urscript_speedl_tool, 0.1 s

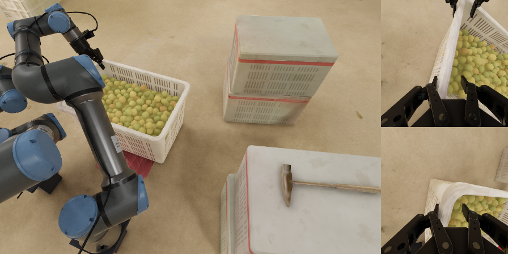R -474 797 923, 39 90 -20, 91 -41 -8, 56. L -557 790 712, 41 84 37, 91 -41 -9, 56. Camera 1073, 0 82 57, 100 0 0

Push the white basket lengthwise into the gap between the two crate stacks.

speedl(in_tool([-0.005, 0.008, -0.002, 0.00, 0.00, 0.00]), a=5) # right
rq_move(91) # right
speedl(in_tool([-0.003, 0.003, -0.002, 0.00, 0.00, 0.00]), a=5) # left
rq_move(91) # left
